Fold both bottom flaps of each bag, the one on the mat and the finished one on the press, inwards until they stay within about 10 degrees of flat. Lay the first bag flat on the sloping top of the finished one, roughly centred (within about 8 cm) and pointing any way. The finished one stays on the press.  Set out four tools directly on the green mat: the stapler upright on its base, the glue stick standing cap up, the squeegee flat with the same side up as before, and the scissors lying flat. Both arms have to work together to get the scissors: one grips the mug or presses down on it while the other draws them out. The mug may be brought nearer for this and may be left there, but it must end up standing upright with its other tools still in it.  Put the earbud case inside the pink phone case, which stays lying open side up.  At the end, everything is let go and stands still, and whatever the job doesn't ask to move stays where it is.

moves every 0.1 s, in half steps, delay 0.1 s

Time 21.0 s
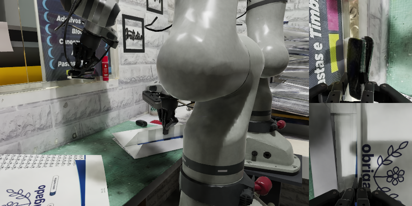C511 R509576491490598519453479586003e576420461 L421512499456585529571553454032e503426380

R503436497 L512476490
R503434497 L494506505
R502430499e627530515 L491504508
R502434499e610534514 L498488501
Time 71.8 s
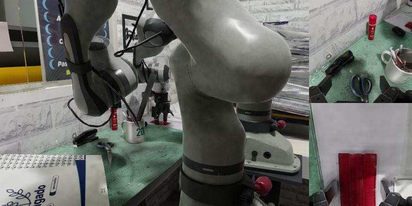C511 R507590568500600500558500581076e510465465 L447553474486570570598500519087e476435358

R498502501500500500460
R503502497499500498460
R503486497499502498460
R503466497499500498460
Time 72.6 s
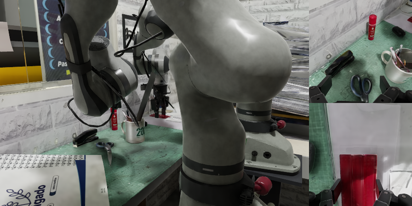C511 R505578567500600500558500581062e513459461 L447553474486570570598500519087e476435358

R488448471
R499482490
R508510503
R501504504
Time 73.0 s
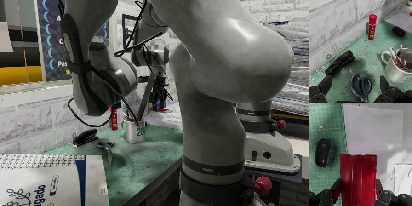C511 R504570562501600500558500581062e517451456 L447553474486570570598500519087e476435358

R496496501
hold
hold
hold
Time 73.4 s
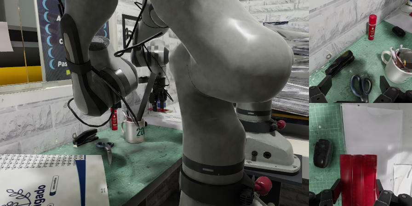C511 R504570563501600500558500581062e517451455 L447553474486570570598500519087e476435358

R506506471
R511514443
R514518424
R506510452
R509510458e519478479
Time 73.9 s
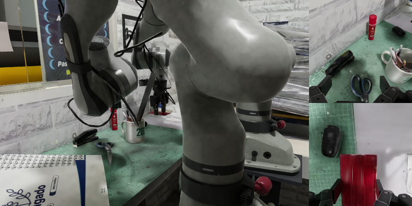C511 R505572552501600500558500581062e519448449 L447553474486570570598500519087e476435358

R512514450e524472479
R516522430
R509514452
R505522464
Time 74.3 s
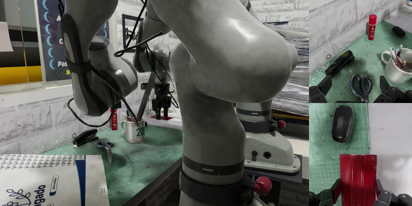C511 R508576541501600499558500581062e523444444 L447553474486570570598500519087e476435358

R510534460
R513540454
R504538468
R500534484e496502511
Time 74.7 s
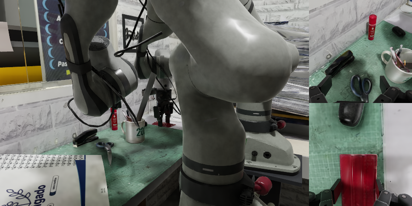C511 R510582532501600500558500581062e523444441 L447553474486570570598500519087e476435358

R503532497e491506521
R503526503
R495514504
R497512503
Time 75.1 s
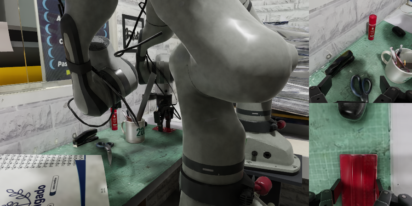C511 R510587531501600499559500581062e522445443 L447553474486570570598500519087e476435358

R500508503
R500504503
R500502503501502502514
R500502503501500502514
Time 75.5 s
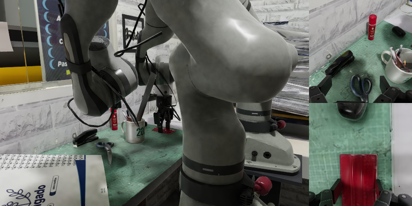C511 R510588531501600500559500581062e521446443 L447553474486570570598500519087e476435358

R500502503500500500514
R498502501500500500508
R495472504500502500486
R493442504501502502486
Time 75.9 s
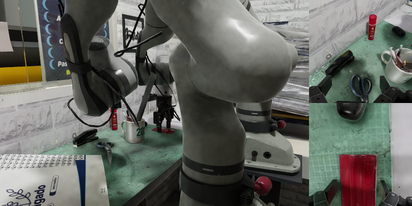C511 R510588531500600500559500581074e522445443 L447553474486570570598500519087e476435358

R462426520504510507489
R437432534506516510500
R432452543508516506500
R441462535507514505500e501498504
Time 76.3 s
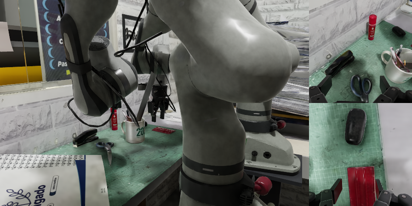C511 R500575537495600504565500576061e526441441 L447553474486570570598500519087e476435358

R454470529505512506500e505494509
R470478521504508505500
R476482518503506503500
R475484514504508502500
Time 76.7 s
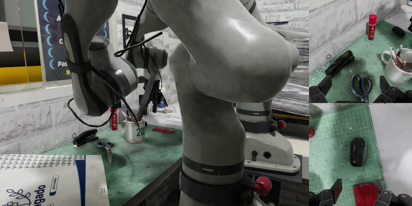C511 R492569542492599508571500571061e526441442 L447553474486570570598500519087e476435358

R472482516504506505500
R482484513503504503500
R488488510501504502500
R487490509501504502500
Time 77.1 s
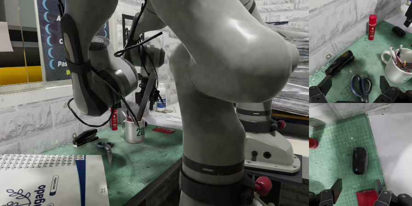C511 R487566545490599511573500568061e525442441 L447553474486570570598500519087e476435358

R488494508
R491494508501504502500
R488492508
R490492506501504502500
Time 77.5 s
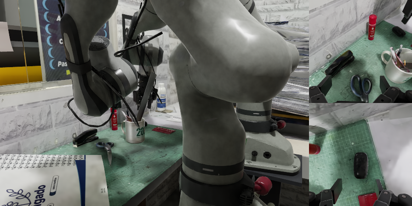C511 R485565547489599512575500566062e524442441 L447553474486570570598500519087e476435358

R493494504
hold
hold
hold
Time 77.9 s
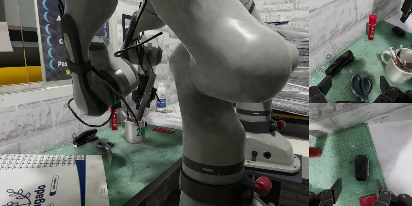C511 R483564547489599513576500565062e523444442 L447553474486570570598500519087e476435358

hold
R495528507493500492500
R491558511487500488500
R489568518485502486500
R491558514491502492500
R490546504
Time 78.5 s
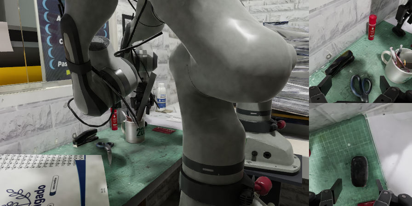C511 R483574549497600505576499565062e517451447 L447553474486570570598500519087e476435358

R496544501e491514523
R497540505e491514523
R494524505
R495514504
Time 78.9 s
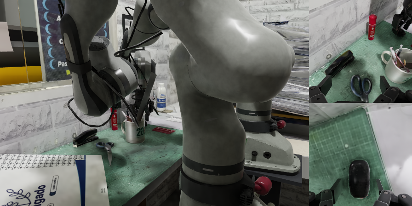C511 R482583549497600504576499565062e514455451 L447553474486570570598500519087e476435358

R498512501
R498510501
R497504503
R498502504
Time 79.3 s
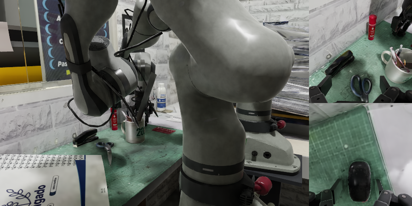C511 R482585549497600504576499565062e513456451 L447553474486570570598500519087e476435358

R498502501500498500460
R498502501500498500460
R498502501500500500460
R498500501500500500460
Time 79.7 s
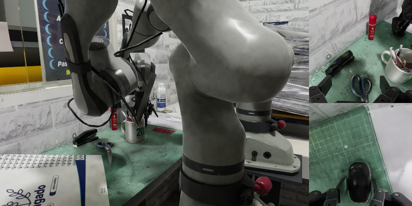C511 R482585550497600504576499565043e513456452 L447553474486570570598500519087e476435358

R500500500498500501461
R500500500500500500461
R502476499500500500461
R505450496
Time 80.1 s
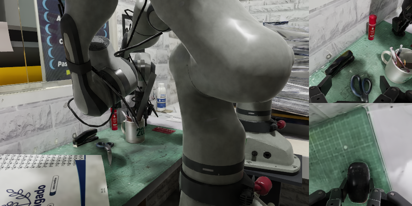C511 R482585550497600504576499565039e514455451 L447553474486570570598500519087e476435358

R514416488
R525402481
R521438484e542450487
R509480492e521476500
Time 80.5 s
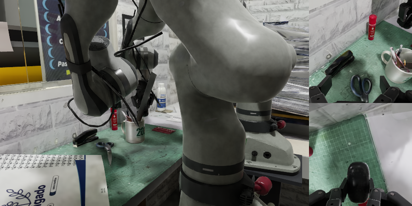C511 R484569548497600504576500565039e519447448 L447553474486570570598500519087e476435358

R504508502
R503506503
hold
hold
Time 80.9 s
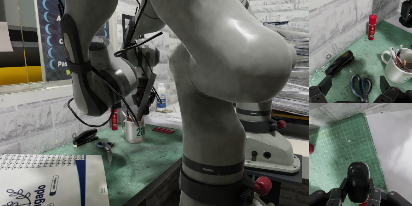C511 R485569548497600504576499565039e522445448 L447553474486570570598500519087e476435358

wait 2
R528498486496496498490
R556496476490492495490
R574492470488490495490
R550490481492494497490
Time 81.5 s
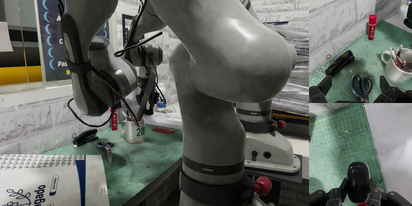C511 R492569545499600500574501567039e524442448 L447553474486570570598500519087e476435358

R548494479493494495490
R556496473491490492490
R570494468488490492490e536470508
R548492482492494497490e533472514
